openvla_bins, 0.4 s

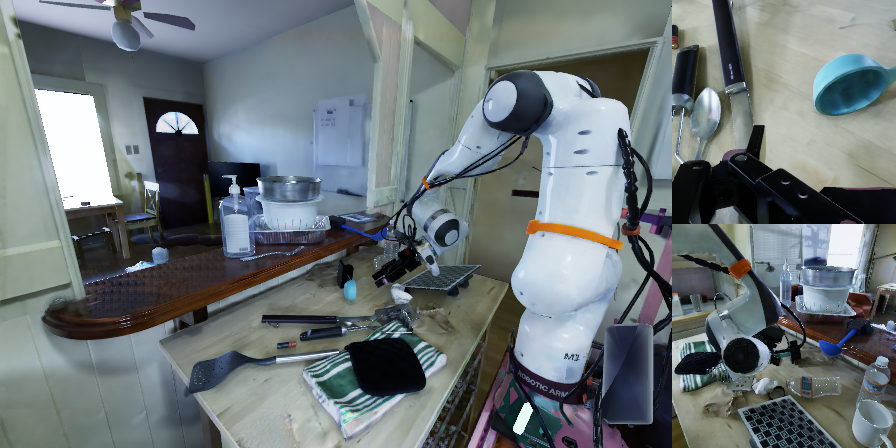R 128 194 918, -83 55 6, 4 -5 100, 88. Camera 515, 2 -96 -27

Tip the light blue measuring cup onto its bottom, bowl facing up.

116 134 129 128 130 128 138
